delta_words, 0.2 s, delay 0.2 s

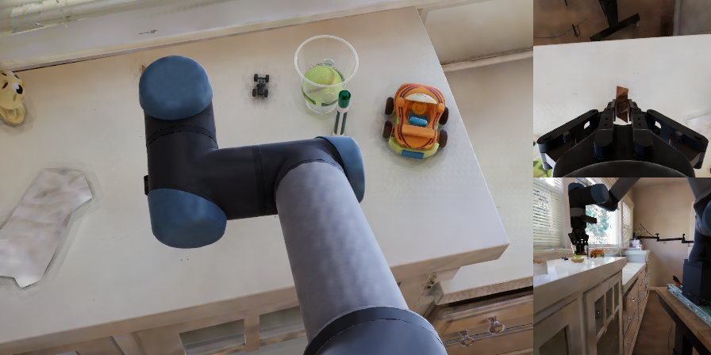R -95 930 436, 1 100 0, -99 0 -13, 19. Camera 1004, 0 89 46, 100 0 0

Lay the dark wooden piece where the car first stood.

R up 4 away 1 tipaway 0 close 18
